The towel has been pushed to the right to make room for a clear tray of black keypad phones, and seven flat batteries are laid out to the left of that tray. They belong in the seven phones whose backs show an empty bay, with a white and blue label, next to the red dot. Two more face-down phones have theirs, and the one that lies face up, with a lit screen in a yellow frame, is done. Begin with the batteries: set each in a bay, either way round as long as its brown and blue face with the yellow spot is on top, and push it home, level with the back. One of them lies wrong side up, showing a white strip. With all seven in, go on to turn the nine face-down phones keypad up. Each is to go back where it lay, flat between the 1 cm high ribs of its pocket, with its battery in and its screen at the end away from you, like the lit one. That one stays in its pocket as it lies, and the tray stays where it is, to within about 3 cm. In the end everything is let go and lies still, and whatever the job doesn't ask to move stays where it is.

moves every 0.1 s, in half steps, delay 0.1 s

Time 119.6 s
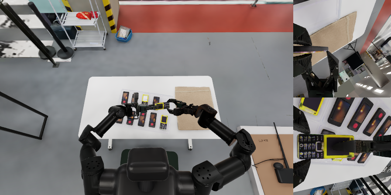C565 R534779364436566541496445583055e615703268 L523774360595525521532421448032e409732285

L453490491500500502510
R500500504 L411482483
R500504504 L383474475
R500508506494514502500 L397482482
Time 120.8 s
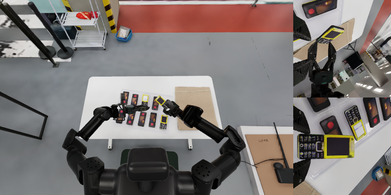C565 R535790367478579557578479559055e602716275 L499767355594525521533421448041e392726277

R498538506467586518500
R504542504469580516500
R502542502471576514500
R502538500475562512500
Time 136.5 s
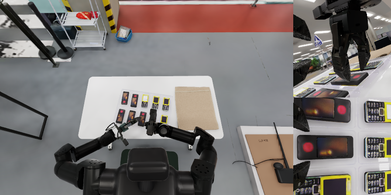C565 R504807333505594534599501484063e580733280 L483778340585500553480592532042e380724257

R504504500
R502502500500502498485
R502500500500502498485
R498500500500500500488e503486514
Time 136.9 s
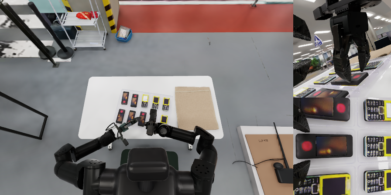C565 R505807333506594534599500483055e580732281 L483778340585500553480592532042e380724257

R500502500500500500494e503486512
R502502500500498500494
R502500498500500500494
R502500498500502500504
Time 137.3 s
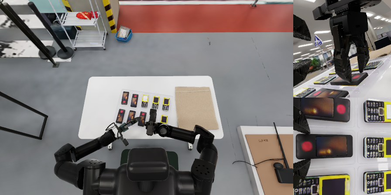C565 R505807333506594535599500483055e581731282 L483778340585500553480592532042e380724257

hold
hold
hold
hold
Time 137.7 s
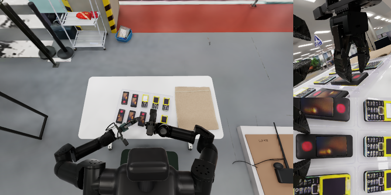C565 R505807333506594535599500483055e581730282 L483778340585500553480592532042e380724257

hold
R500488500500498500500
R500476500502496500500
R499450512512478503500
R501432518520464505500
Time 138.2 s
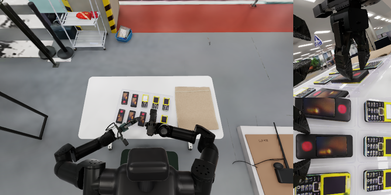C565 R505803332503593537600501490055e585727282 L483778340585500553480592532042e381724257

R513416537530452506500 L513500509
R517410547534442506500e582418502 L525500516
R526422556534442504500e577418494 L552496532
R526440556534444504500 L569498543
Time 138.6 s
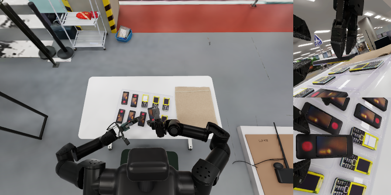C565 R508788340479582553595504531055e598715281 L488779343584501554479592531042e384727260

R523464542526456504500 L581494548
R518476531520466501500 L581494548
R507486517510482501500 L562494537
R504494506 L540494525
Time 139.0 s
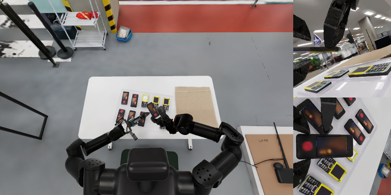C565 R512783347464574556584500554055e607707278 L503778351585500553480593532042e392733266

R498496502 L519498513500500500465
R498496502 L508496507500500500465
R498496504 L502498502500500500474
R498496504 L502498502500500500491
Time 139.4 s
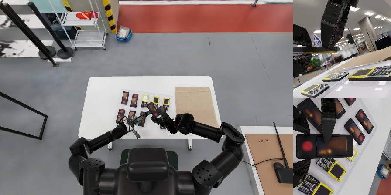C565 R511783347464574556584500554055e607707278 L505779353584501554479593532013e395735267

R498496502 L502496502500500500494
R498496502 L502496502500500500494
R498496502502500500524 L502496502500500500494
R498498502502500500524
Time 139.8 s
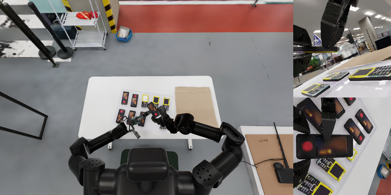C565 R511782347464574557584500554058e607706278 L505779353584501554479593532013e395735268

R500500500500500500519 L502498500489500491490
R500502498500500500508 L502498500477500484490
L498496502448500466490
L496498504425500450490
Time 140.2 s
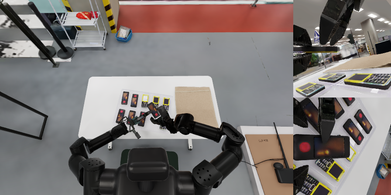C565 R511782347464574557584500554078e607706278 L506779352585501553493599509013e396735268

L495496508414498446490
L497498510406498441490
L497496508406498439490
L496506504404500441490
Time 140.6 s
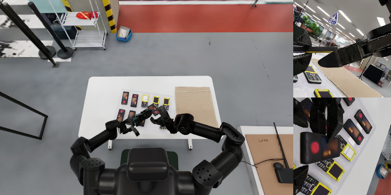C565 R511782347464574557584500554078e607707278 L505777353585500553535576444013e398736268

L496506500404500439490
L498506498406498441490
L503506492442500464490
L505502488441502462490
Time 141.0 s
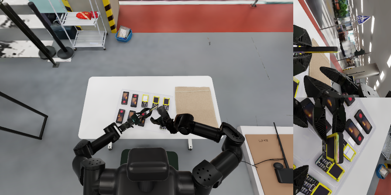C565 R511782347464574557584500554078e607707278 L505778353585500553553515416013e399739266

L502500496414500446490
L502498494404500439490
L502496494404502437490
L500494496416500444490
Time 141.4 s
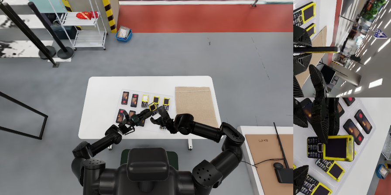C565 R511782347464574557584500554078e607707278 L505779353585500553541437435013e398739263

L498494500427500453490
L498494500450500468490
L496494502471500480490
L498498500487500491490
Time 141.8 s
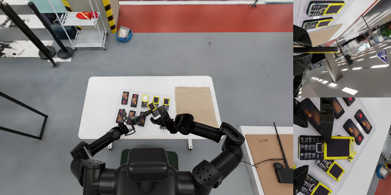C565 R511782347464574557584500554078e607707278 L505778353585500553521408466013e397738263

hold
hold
hold
hold
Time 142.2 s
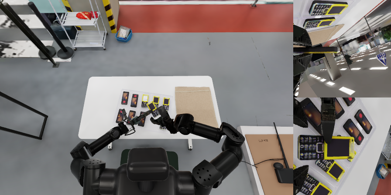C565 R511782347464574557584500554078e607707278 L505778353585500553521408468013e397738263

R500500504498502500500
R499502508
R497500510500502502470
R498498506500502502470
R498498504500500500476
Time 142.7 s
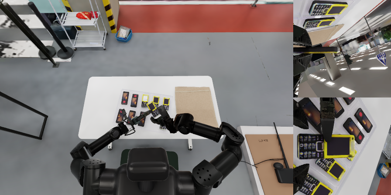C565 R511783348464574557585501553057e607707278 L505778353585500553520408468013e397738263

R500498502500500500491
R500498502500500500494
R500498502500500500494
R500498502500500500494 L500500500500500500530
R500498502502500500504 L500500498500500500530
